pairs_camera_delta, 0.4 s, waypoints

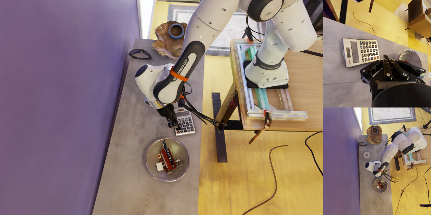R 78 96 1061, 46 70 54, 1 61 -79, 1. Camera 1058, 1 -46 -89

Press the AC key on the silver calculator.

position x=+6 y=+6 z=+15 rotation rx=-0.1 ry=-0.1 rz=+0.1 grip=-1
